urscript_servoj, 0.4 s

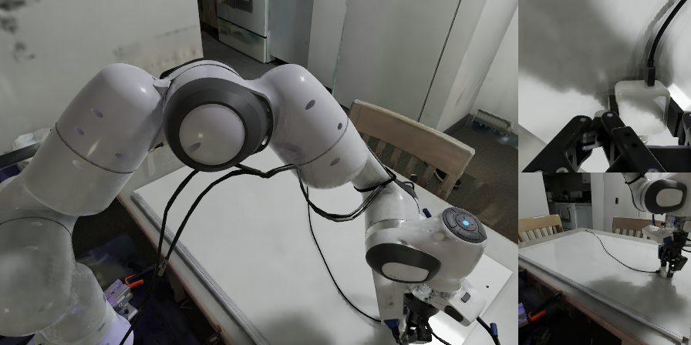R joints -14 45 -22 -102 25 142 -7, 532 -370 21, 0 0 -100, 71 71 0, 46. Camera 54 -450 793, 48 58 -66, 77 -64 0
servoj([-0.2516, 0.7830, -0.3779, -1.7818, 0.4429, 2.4801, -0.1229])
rq_move(123)

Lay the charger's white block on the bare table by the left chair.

servoj([-0.1903, 0.6110, -0.4483, -1.8848, 0.3844, 2.4108, -0.0951])
rq_move(241)
